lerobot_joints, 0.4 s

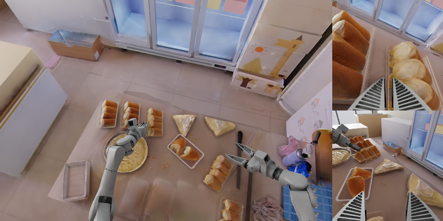R joints -96 -55 43 -114 42 -21 51, 447 -331 190, 62 61 -50, 70 -71 0, 80. L joints 37 22 8 -95 -61 52 26, 681 187 36, 72 -20 -67, 3 -95 32, 13. Camera 72 35 1294, 49 1 -87, 1 -100 0
{"right_j1.pos": -96.4, "right_j2.pos": -54.9, "right_j3.pos": 42.8, "right_j4.pos": -113.8, "right_j5.pos": 42.1, "right_j6.pos": -21.4, "right_j7.pos": 51.1, "right_grip.pos": 66, "left_j1.pos": 36.9, "left_j2.pos": 22.1, "left_j3.pos": 8.4, "left_j4.pos": -95.2, "left_j5.pos": -61.1, "left_j6.pos": 52.3, "left_j7.pos": 26.3, "left_grip.pos": 11}

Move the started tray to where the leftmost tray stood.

{"right_j1.pos": -96.4, "right_j2.pos": -54.9, "right_j3.pos": 42.8, "right_j4.pos": -113.8, "right_j5.pos": 42.1, "right_j6.pos": -21.4, "right_j7.pos": 51.1, "right_grip.pos": 67, "left_j1.pos": 36.2, "left_j2.pos": 22.4, "left_j3.pos": 5.1, "left_j4.pos": -98.6, "left_j5.pos": -65.2, "left_j6.pos": 57.1, "left_j7.pos": 30.2, "left_grip.pos": 12}
